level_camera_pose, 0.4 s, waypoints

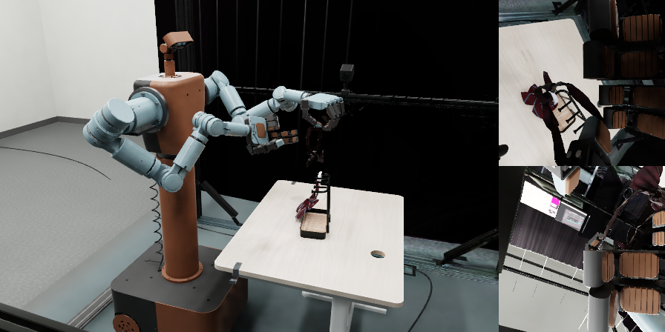R 135 414 1454, 78 -26 -57, -56 12 -82, 117, tips -78 -52 121, -112 -183 109, -87 -196 104, -14 -82 62, 5 -92 53. L 283 393 1464, 2 100 -5, 90 -4 -43, 4, tips -68 86 94, -66 100 99, -41 102 93, -12 82 61, 8 92 53. Camera 766, 0 34 94, 100 0 0
R534603613578474443444512418117t500500500i500500500m500500500r500500500l500500500 L571598616502600495590496457004t500500500i500500500m500500500r500500500l500500500

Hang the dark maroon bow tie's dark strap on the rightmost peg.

R544598626569475432432510427132t499504501i494491494m495491494 L571598615503600496590495458002t499500501i500501501
